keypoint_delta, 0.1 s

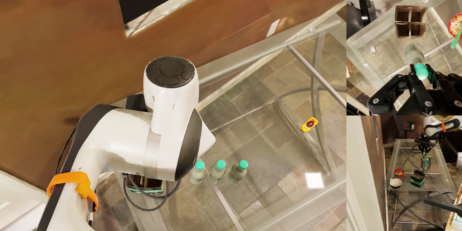R 0 655 232, 0 100 0, 8 0 100, 26. Camera 958, 0 89 45, 100 1 0

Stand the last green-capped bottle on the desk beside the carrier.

R506541506501501528496501475
